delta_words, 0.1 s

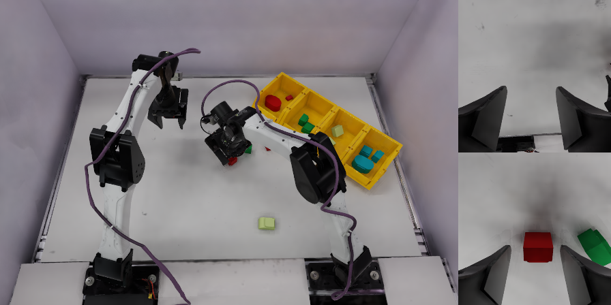R 12 920 525, -22 94 25, 75 0 66, 58. L -173 820 585, 4 98 18, 100 -3 -4, 60. Camera 952, 1 86 51, 100 -1 0

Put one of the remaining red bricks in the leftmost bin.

R down 10 away 2 tipnear 1 tipright 1 close 42 L right 1 up 2 away 1 tipaway 0 open 1
